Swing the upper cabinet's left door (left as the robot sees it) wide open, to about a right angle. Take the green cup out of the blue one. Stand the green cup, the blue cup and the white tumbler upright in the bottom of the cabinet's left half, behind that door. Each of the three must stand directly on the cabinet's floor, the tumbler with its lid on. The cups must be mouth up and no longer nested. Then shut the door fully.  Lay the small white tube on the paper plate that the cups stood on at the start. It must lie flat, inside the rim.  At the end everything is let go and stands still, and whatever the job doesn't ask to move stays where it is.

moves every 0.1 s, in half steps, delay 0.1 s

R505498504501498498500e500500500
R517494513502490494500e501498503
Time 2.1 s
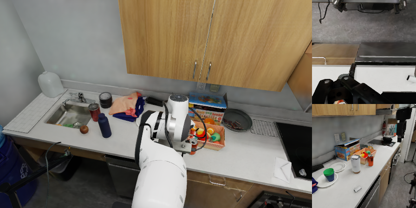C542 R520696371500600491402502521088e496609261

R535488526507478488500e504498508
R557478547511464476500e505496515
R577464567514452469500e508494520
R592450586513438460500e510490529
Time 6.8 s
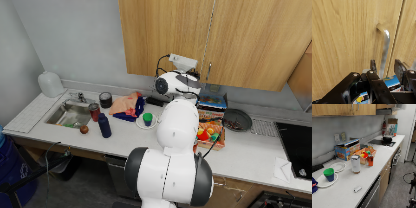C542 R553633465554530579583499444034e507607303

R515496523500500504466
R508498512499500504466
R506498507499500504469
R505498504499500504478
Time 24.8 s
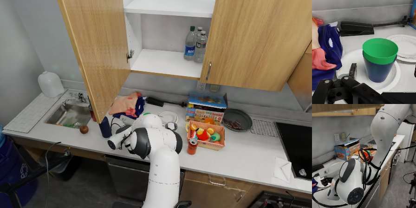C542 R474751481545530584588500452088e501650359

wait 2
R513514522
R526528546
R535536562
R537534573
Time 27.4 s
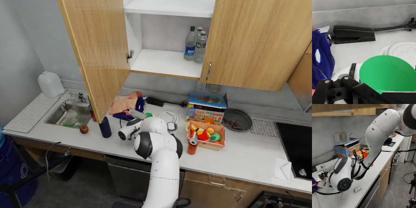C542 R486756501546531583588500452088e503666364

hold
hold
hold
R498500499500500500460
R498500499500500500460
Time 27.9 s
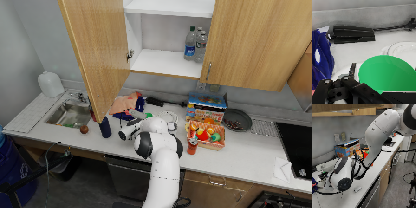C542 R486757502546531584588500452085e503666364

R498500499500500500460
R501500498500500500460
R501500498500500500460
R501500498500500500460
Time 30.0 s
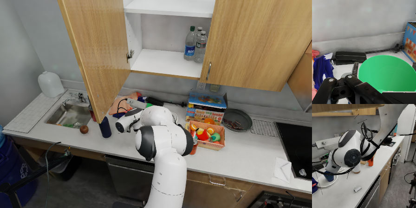C542 R488718487544530585589499454082e507633347

R533404389501502503490
R531390400500502504490
R529372406500500504490
R524350424501498503490
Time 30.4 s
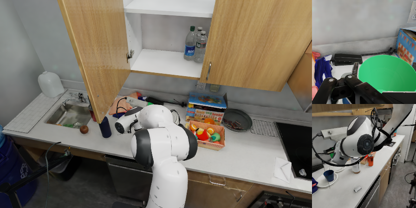C542 R490703476541531586590499457082e506620332

R519340439502494501490
R512338456500492500490
R509342469500492500490
R508346479499492502490
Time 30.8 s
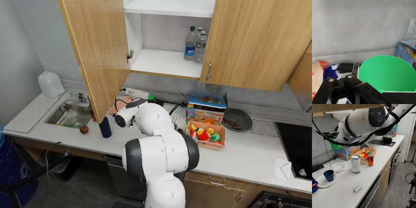C542 R489682472536530588592500462082e503612319

R505346491499492502490
R504344500499490502490
R502342505499490502490
R502342507500490504490
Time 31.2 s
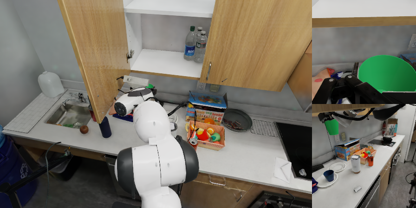C542 R488657471530531590595498469082e500608309

R501342509500490504490
R501344509500488504490
R500348511500488504490
R502370507501490503490
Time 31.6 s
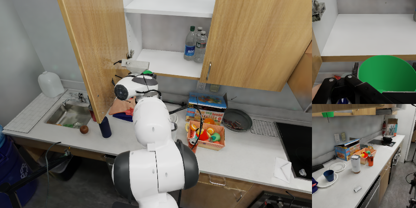C542 R486635473523531592597498476082e499607306

R504390508501492503490
R506432502
R508462501
R509484499
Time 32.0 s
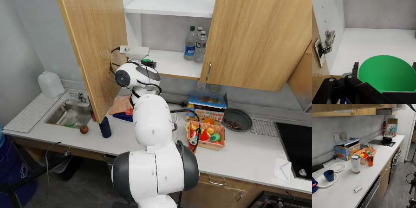C542 R485622475520530593598497480082e499607305

R510492497500502506490
R510494497500502506490
R510494497500502506490
R508494496
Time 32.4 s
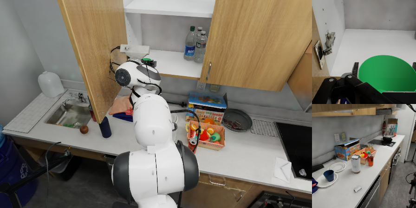C542 R486622475520530593598498480082e499607305

R503494497
R500496496
R497496497
R497498497
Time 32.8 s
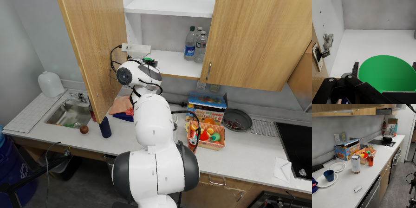C542 R486621475520531593598500479082e499607305

hold
hold
R503504499
R503504499
R503504499
R501504498
R501504498
R501504498
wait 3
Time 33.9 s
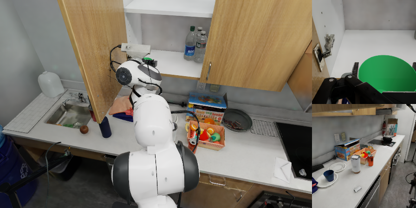C542 R486621475519531593598500480082e499607305

hold
hold
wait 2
R505500526
R509502555
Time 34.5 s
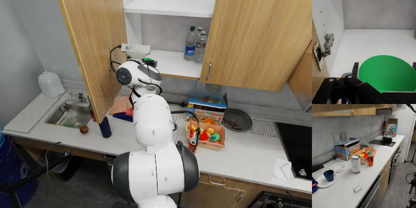C542 R487621474520531593598500479082e500607306

R512504583
R510504610
R510506628
R504504608503496503490
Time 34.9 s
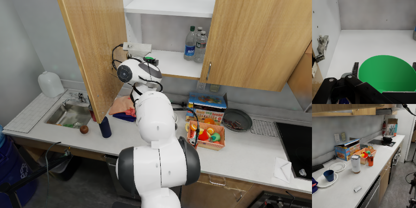C542 R489623482522532592597499477082e502610313

R506502611503496503490
R507498614
R510496621
R506496603
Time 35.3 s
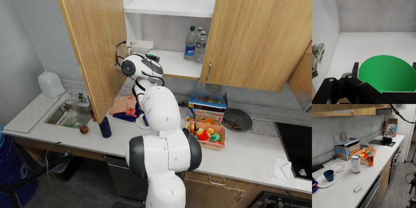C542 R490624494522533592597499477082e506615325

R509500608
R513500614
R515498619
R513500603
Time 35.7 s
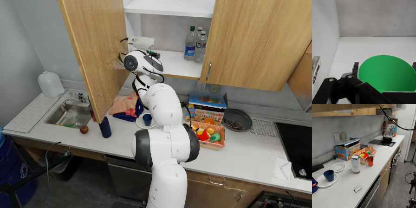C542 R491625506521532592598499478082e507623336

R514510595
R515516585
R517516575
R516516566
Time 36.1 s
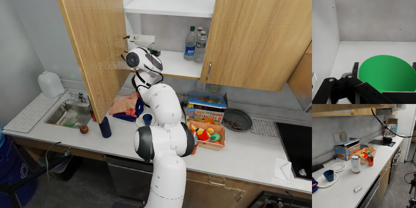C542 R492627514521532592598499479082e507632346

R515510551
R513512539
R512514530
R512518524
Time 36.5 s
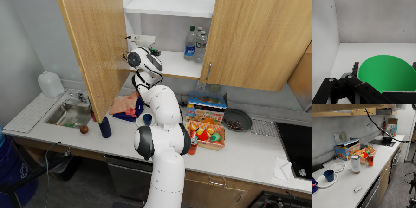C542 R492629520520532593598499479082e506638351

R513520522
R512520519
R512518519
R512514519
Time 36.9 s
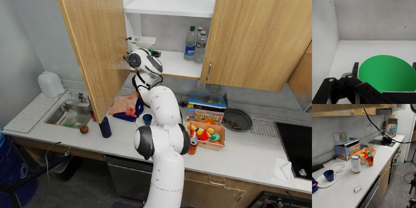C542 R492632521520533592598499479082e506640352

R511508517
R511504517
R511502515
R511502515
R511502515
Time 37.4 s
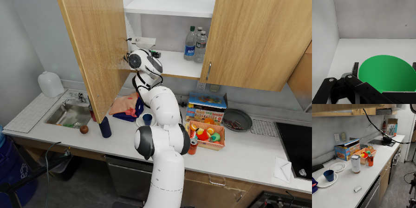C542 R493633521520533592598499479082e506640353

R510502514
R506502513
R501502509
R498502506
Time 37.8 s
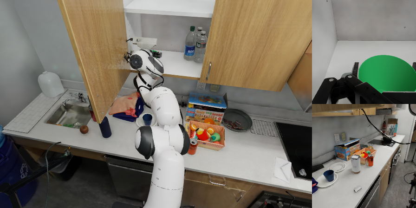C542 R494633523520531593598500479082e506642354

hold
hold
hold
hold
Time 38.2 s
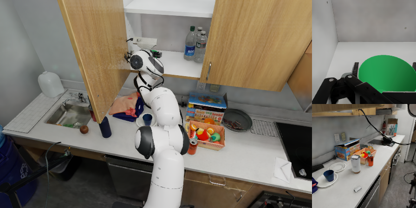C542 R494633523520531593598500479082e506643354

hold
R501502498498500499514
R500500500498500499507
R500500500498500499507
hold
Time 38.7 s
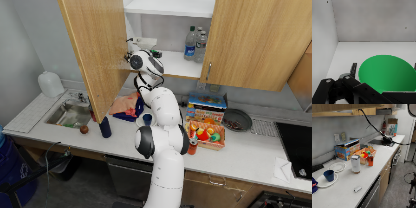C542 R494633523520531593598500479087e506643354

R501476485
R502456473
R495452445
R488456417
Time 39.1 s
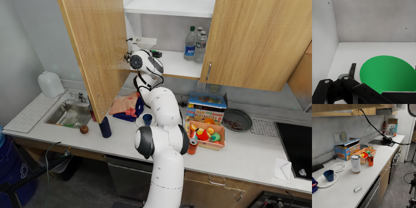C542 R493630522520530593598500479089e506641353

R491474422
R491492405
R490506394
R489514381
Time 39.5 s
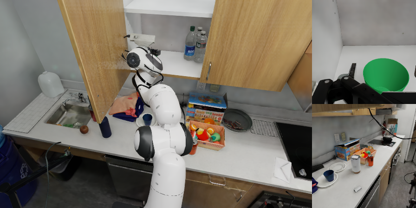C542 R490625514519529594598502480089e507631345

R497516394
R498516386495502496500
R498516380
R494516372
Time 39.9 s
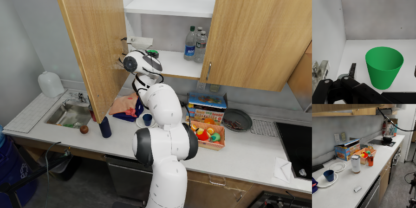C542 R487625503518530594598502480089e507621334

R499514389
R500516385498504495500
R500518380
R496522373
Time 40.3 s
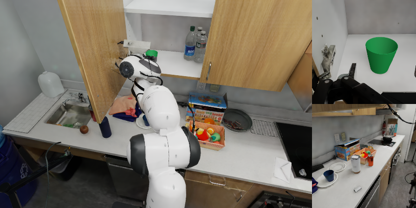C542 R485625492518530594598502480089e505614323

R501520389
R506538393
R508558398
R510576399
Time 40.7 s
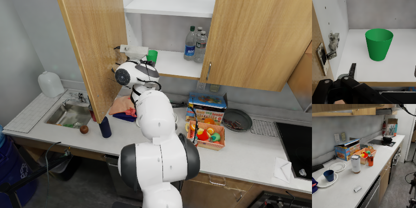C542 R483626481519530594598501480089e501609312

R512566417
R516574435
R520582452
R520598463
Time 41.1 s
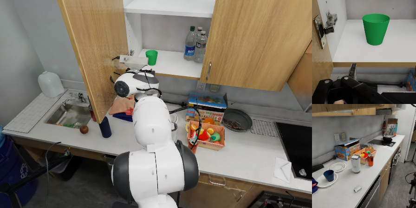C542 R483637472520530593598500479089e499607305

R519582471
R517584477
R515586482
R516598487
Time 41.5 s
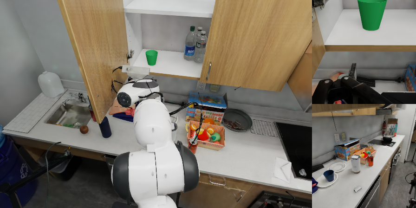C542 R485648470520530593598500479089e500607305

R515584489
R518586492
R520588492
R522596493
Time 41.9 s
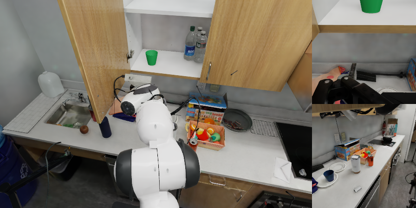C542 R487661470519531593598501480089e501608308

R517580494
R515582495
R513584494
R511592493
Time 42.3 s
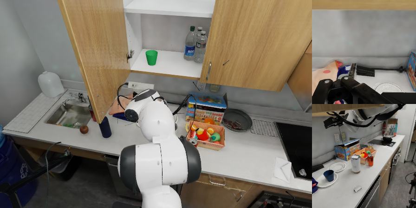C542 R490673470519531593598501480089e502609312

R507576494
R504580495
R501582496
R503592497
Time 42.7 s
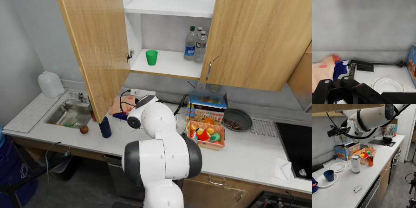C542 R491684470519532593598500479088e504611316

R501576496
R496578499503504499500
R493580502503506499500
R489590502503506499500
